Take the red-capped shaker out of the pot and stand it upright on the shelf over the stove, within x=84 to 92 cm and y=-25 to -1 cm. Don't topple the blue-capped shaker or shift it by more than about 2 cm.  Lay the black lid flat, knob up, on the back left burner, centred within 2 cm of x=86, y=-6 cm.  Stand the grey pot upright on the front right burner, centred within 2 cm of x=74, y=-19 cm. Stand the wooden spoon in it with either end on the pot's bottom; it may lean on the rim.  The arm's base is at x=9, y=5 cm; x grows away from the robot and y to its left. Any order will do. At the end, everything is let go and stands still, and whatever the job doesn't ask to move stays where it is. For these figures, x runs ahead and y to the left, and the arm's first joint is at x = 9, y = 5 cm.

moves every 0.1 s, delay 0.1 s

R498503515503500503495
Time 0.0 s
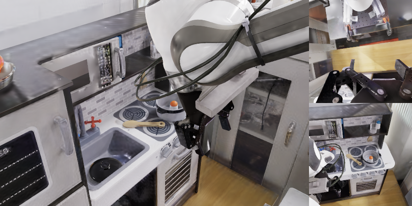C533 R533611378535594499427527438087e611516323

R496507529505501507500
R494510543507501510500
R497509539506501508500
R498509542507500508495
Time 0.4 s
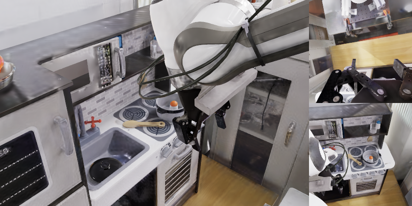C533 R531613385529596502424525440082e611516323

R496509544508500509495
R494510549509499510500
R497509539507499508500
R497509541507499508500
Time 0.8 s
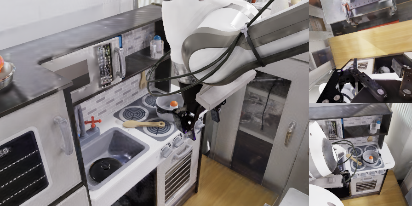C533 R530616397521597509421522442077e610516324

R495509543508499509500
R494510549509499510500
R497509540507499508500
R497509541507499508491
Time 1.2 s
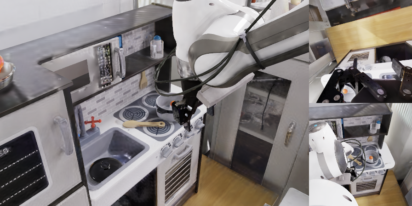C533 R528618408512598516419519444077e609515326

R495509543508499509491
R494510549509499510493
R497509540508499508500
R497509541508499507500
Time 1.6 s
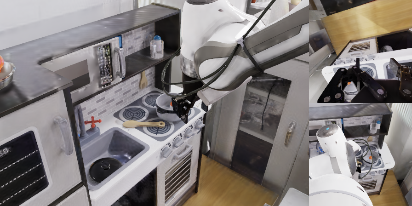C533 R526621420503597523417515446068e607515329

R496509543508499508500
R494510548509498510500
R496508540507498508500
R497510541508498507491
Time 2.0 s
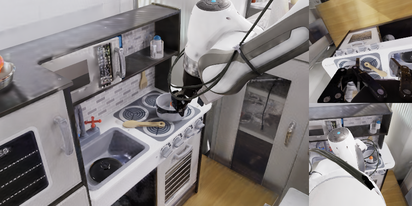C533 R525623432494595530416512447068e604514333

R495509543509499508491
R494509549510499509494
R496508540507499507500
R495509542507499507495
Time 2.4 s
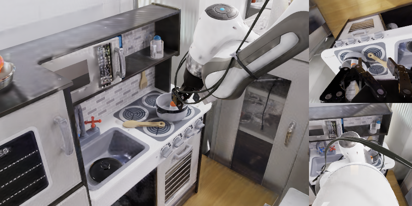C533 R523626443486592538415509447059e600514339

R493508545508498508495
R491507552510498509500
R493506545508498507500
R493508547509498507500
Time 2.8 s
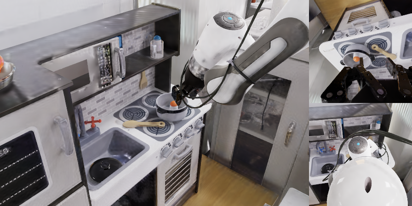C533 R522628454478587544415505448053e596515347

R491507549509498508500
R491507552510498508500
R493507546508499506500
R493507543508499506491
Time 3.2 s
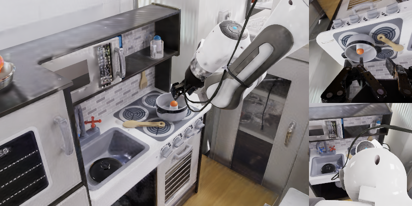C533 R521631465471582550415503447053e591518356

R492505538507499506491
R493503535507498505494
R494502531506498504500
R493500527505498504500
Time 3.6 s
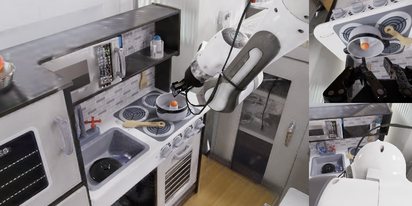C533 R520633474467577555415501447044e587521365

R493499522505498503500
R493499519505498503500
R494499517504498503500
R495499517504498502500
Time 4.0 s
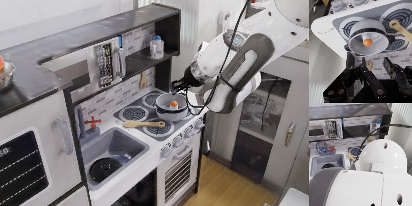C533 R519634479465574557415500447044e586523369

R496499518504498502500
R496498516504499502500
R496497512503498501500
R496497509503498501500
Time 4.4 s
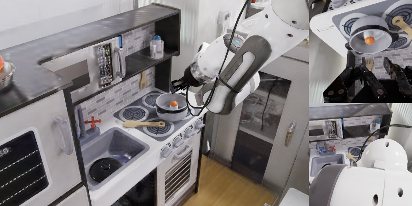C533 R519635482463573558415499447044e585524372

R497496508
R498496507
R498496507
R498497506
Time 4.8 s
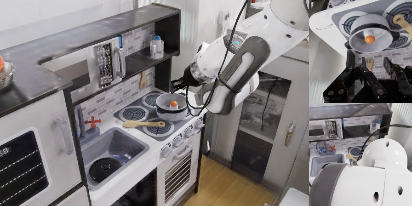C533 R518635483463572559415500447044e585525373

R498498504
R498499502
hold
hold
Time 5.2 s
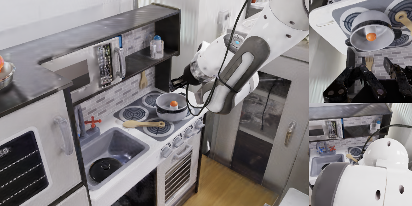C533 R518634484462571559416500446044e585525374

hold
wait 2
R499515502
R498528505
R497534506
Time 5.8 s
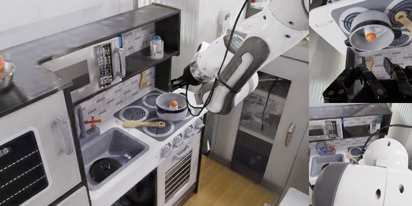C533 R518635484461571559416500445044e585526375

R497536508
R496533509
R496527509
R496521509
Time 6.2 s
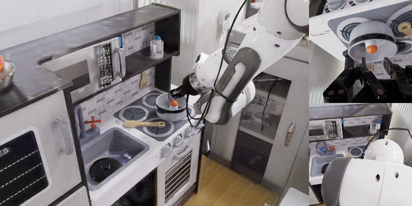C533 R517645485461571558417499444044e581531381

R497516508
R498513507
R499511506
R500510505
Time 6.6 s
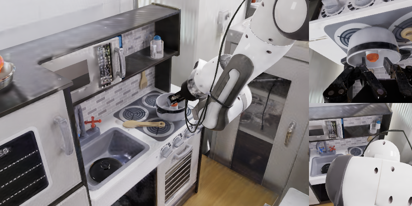C533 R516651486460571558417499444044e578534385

R500509505
R500509505
R500507505
R500504504
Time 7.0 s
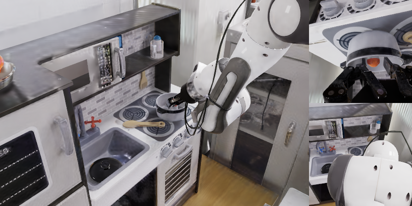C533 R516654486460571558417499444044e577536386

R501502504
R501500503
R501499503
R501499503
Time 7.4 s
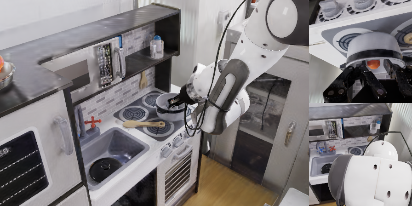C533 R516655487460571558417499444044e576537387

hold
hold
hold
hold
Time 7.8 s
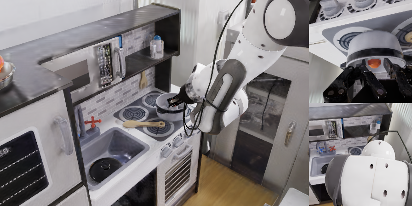C533 R515654487462571559416500445044e575537386

hold
hold
hold
hold
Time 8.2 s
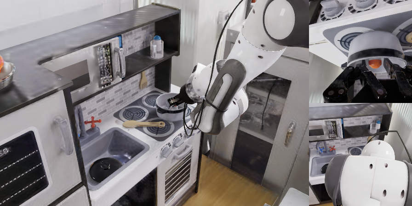C533 R516654487462571559416500446044e575537386

hold
R500500499500500500460
R500500499500500500460
R500500499500500500460
R500500499499500500469
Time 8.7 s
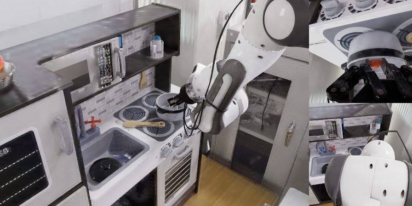C533 R516654487462571559416500446030e575537386

R500500499499500500470
R500500499499500500470
R500500499499500500470
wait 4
R500486499500501500490
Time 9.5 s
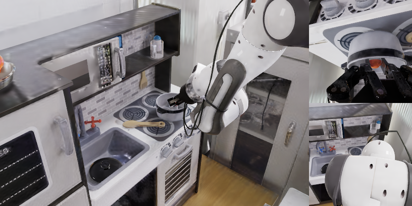C533 R516654487462571559416500446029e575537386

R500472499500502500490
R500451499500504500490
R500434498499506499490
R494422491499505500490
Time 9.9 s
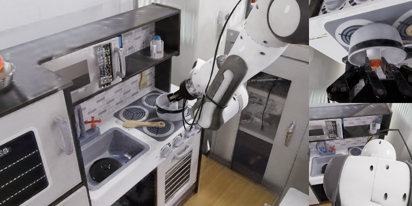C533 R515648489462571560415500447029e577534383

R489418484499503500490
R482421475498499500490
R478428469498496500490
R474433467498493500490
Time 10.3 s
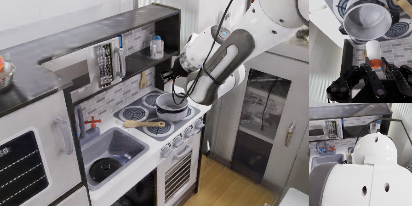C533 R509625487463570561415501447029e582525371

R472436468499492499490
R469441480499492498490
R464444492500492498490
R473462499500495499490
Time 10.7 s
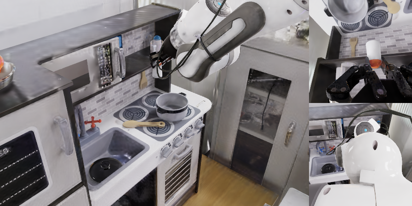C533 R498606479458571557420500440029e588520362

R485479503
R497494504
R502501503
R502502502
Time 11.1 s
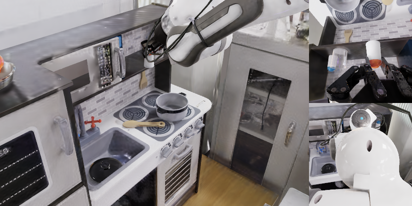C533 R493598479456571556422500438029e588519360

R500502502
R499501501
hold
hold
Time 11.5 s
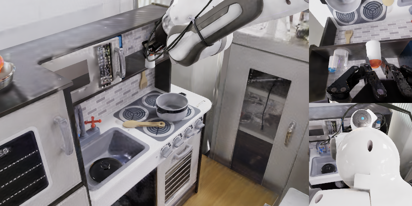C533 R493599480456571555422500438029e588519360

hold
hold
hold
R489502509500494500490
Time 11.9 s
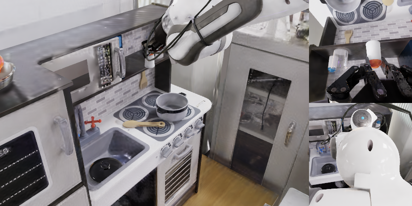C533 R493599480456571555422500438029e588519360

R481503516500490500490
R478503520500489500490
R478504523500491500490
R481504522500494500490
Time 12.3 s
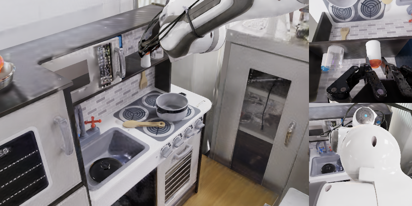C533 R489599482452571551427500432029e587521364

R483504519500496500490
R485503516
R488502512
R490503509
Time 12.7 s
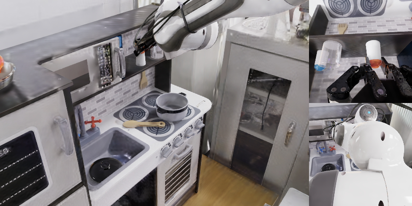C533 R485600488450572549430499429029e585524371

R491504507
R492506506
R493507507
R495507507
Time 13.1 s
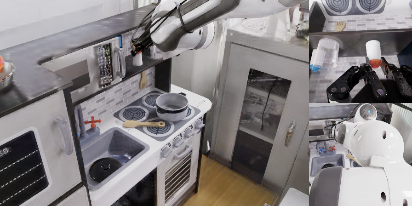C533 R482601489449571548431498428029e584525373

R497504506
R499502505
R500501504
R501500503
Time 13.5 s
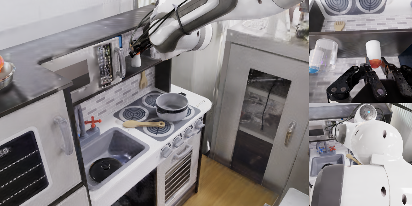C533 R481603490449572547431498428029e583526375

R501500502
hold
hold
hold
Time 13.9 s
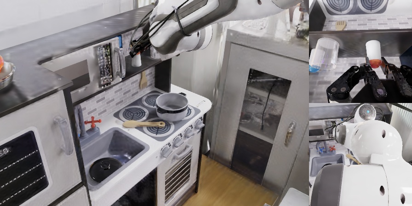C533 R481603491450572548431500428029e583527375

hold
hold
hold
R500500500500500501515
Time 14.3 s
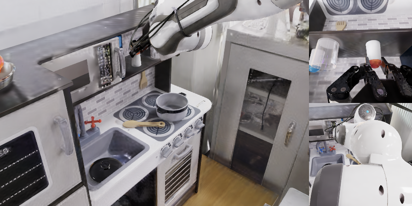C533 R481603491450572549430500428029e583527375

R500500500500500501515
R500500500500500501515
R500500500500500501508
hold
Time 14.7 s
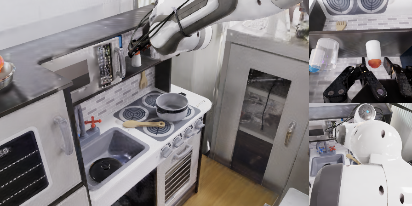C533 R481603491450572549430500428045e583527375

hold
hold
hold
hold
hold
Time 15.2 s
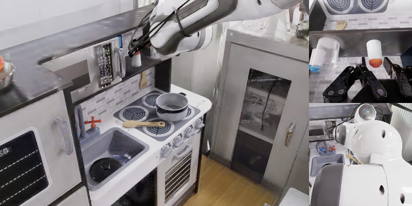C533 R481602491450571549430500428044e583527375

hold
R510496490
R520492481
R532491472
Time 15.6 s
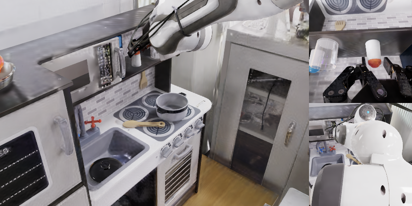C533 R481602491449571548430498429044e584526375

R541490464501499497500
R543491461502499496500
R547498463500501494500
R551506465498502493500
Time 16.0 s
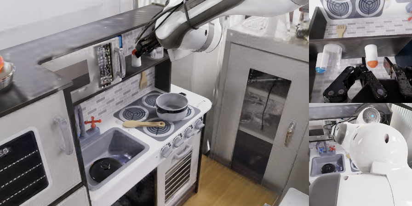C533 R488600484447570548430497428044e588522368

R550510470497503492500
R548519480494505490500
R545525490491507488500
R539526496490507488500
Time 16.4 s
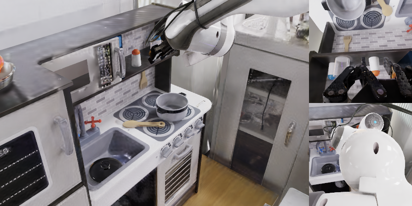C533 R500604478453575547428498431044e590519360

R539529504489509488495
R538531509488511488495
R533529511489511490500
R530531514489512491500
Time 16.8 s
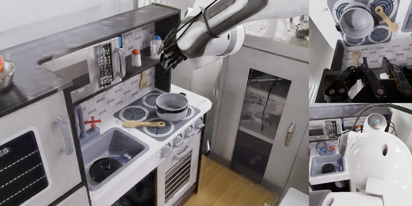C533 R511613479465583542422499437039e591519361

R528532517489514492500
R524529517490513493500
R524530519491514493500
R524529519492515494500
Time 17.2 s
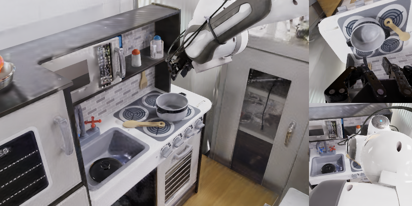C533 R519623482475589537415498447039e592521366

R523527518492515494500
R517519514494511495500
R515515513495509495494
R513512512496509495494
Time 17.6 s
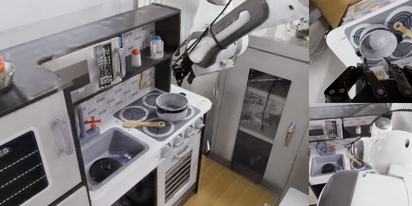C533 R525631485481592534410497457038e592523372

R514511511496508495500
R513511510497508495500
R512509509497507495500
R512508508498506495500
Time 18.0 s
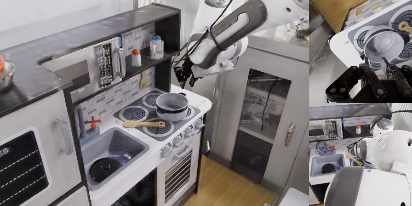C533 R528634487484594532407497464033e592525375

R511507508498506495500
R511506508498506495500
R511506508498506495500
R509504507498504496500
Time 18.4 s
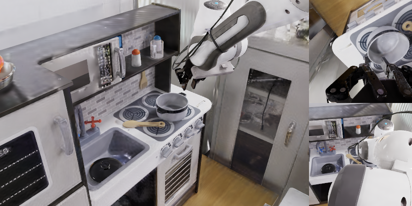C533 R530637488486594530405497468033e591526376

R508502506499503496500
R507500505499502496500
R507499504499502496500
R506499504499502496500
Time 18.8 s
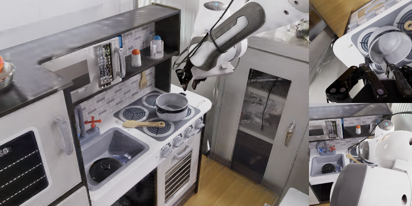C533 R530638489487595530405497469033e591526377

R506499504499502496500
R505499504500502496500
R503500503
hold
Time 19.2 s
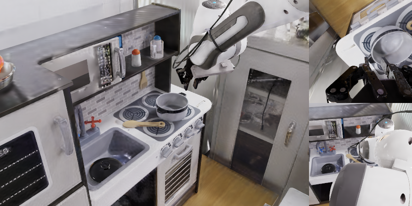C533 R532637489490595530404499470033e591526377

hold
hold
hold
hold
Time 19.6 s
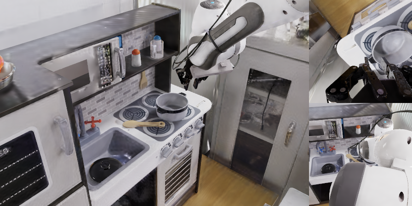C533 R532638490491595530404500471033e590527378

R497513503
R495525506
R493534509
R492531510
R492528510
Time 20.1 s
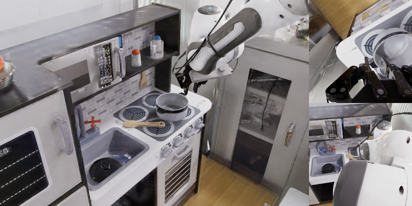C533 R532644490493596528404502471033e589529381

R493522509502499502500
R494518508502499502500
R495514506502500502500
R495511506502500503500
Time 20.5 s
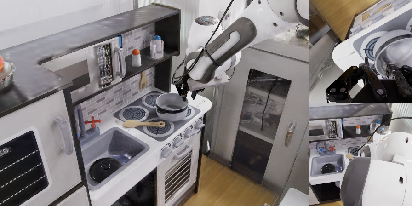C533 R531651492493596528404502471033e588532385

R495509505502500503500
R496509505502500502500
R496509504
R496509504
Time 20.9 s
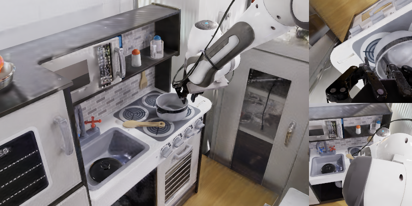C533 R531655492493596528404501471033e587534387

R496506504502500502500
R496503504502499502500
R496500504502499502500
R497499504502499502500
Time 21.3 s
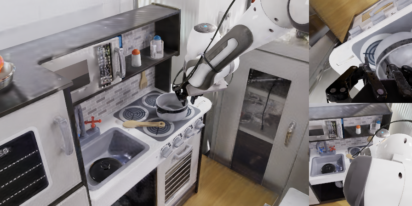C533 R531657492493596528404501471033e587535388

R497499503502499502500
R497499502502499502500
R498500502
hold
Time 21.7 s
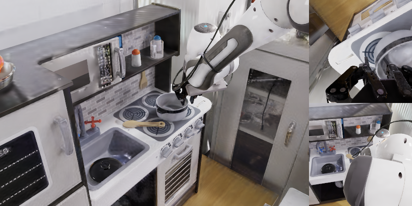C533 R530657493492595529404501471033e587535389

hold
hold
R501500498
R501499498
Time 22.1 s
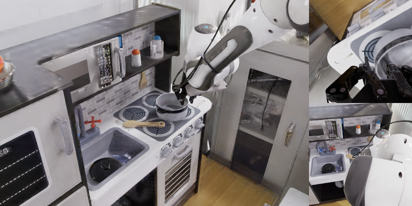C533 R529657494491595530404500471033e586535389

R501500498
R501500498
R501500498
R501499498
R501499498
R501499499
R501498499500501500466
